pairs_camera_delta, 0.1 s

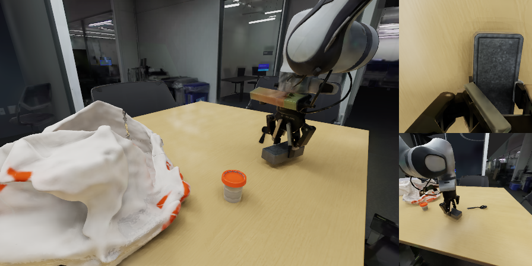R 243 50 564, -2 93 36, -49 -33 81, 47. Camera 281, 1 -93 -36

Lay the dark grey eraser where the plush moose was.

position x=+55 y=-16 z=-35 rotation rx=-0.5 ry=+0.0 rz=-0.6 grip=-40
